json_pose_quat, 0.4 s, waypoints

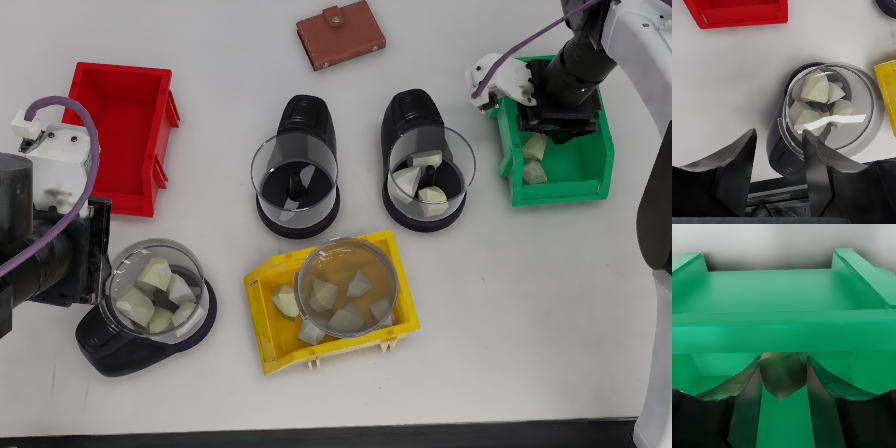R 458 -269 24, -2 21 -98, 100 7 0, 36. L 230 263 172, 57 -10 -81, -18 -98 0, 40. Camera -1 13 868, 36 0 -93, -1 -100 0
{"right": {"position": [0.458, -0.269, 0.024], "rotation": [0.080, -0.679, -0.727, -0.073], "gripper": 0.036}, "left": {"position": [0.230, 0.263, 0.172], "rotation": [0.027, 0.949, -0.086, 0.303], "gripper": 0.040}}

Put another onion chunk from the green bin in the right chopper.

{"right": {"position": [0.448, -0.248, 0.155], "rotation": [0.035, -0.653, -0.745, -0.135], "gripper": 0.031}, "left": {"position": [0.230, 0.262, 0.171], "rotation": [0.028, 0.949, -0.086, 0.304]}}
